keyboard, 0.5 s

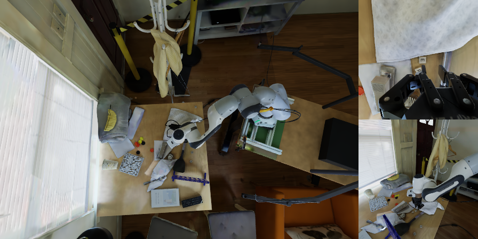R 3 1482 186, 1 100 0, 99 -1 -14, 32. Camera 1552, 0 97 24, 100 0 0

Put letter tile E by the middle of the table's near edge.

> x1
